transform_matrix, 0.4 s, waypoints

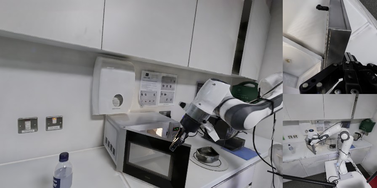R 284 530 236, 33 26 -91, -67 74 -2, 0. Camera -132 956 520, 86 -50 -11, -49 -87 10
matrix: -0.667 -0.670 0.326 0.284 -0.616 0.742 0.265 0.530 -0.419 -0.024 -0.908 0.236; gripper: 0.000

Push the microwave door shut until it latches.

matrix: -0.727 -0.587 0.356 0.312 -0.529 0.810 0.253 0.477 -0.437 -0.005 -0.900 0.235
